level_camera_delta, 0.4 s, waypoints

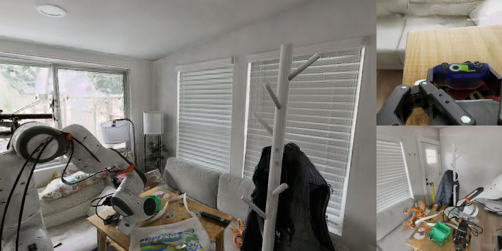R -373 609 956, -65 50 57, 66 1 75, 68. Camera 623, 0 13 99, 100 -2 0

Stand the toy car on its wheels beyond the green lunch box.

R499482500500495494459
